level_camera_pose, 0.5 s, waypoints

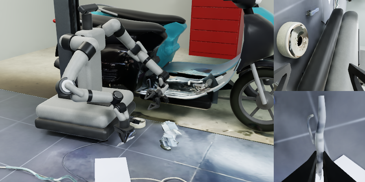R -71 841 1496, -1 100 0, 74 1 -68, 9. L 72 779 1886, -64 34 -69, -24 -94 -25, 90. Camera 905, 0 34 94, 100 0 0
R482710624499600500574501432009 L518695722436534431476406475090

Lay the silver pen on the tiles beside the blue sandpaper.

R485716629500600500577500436000
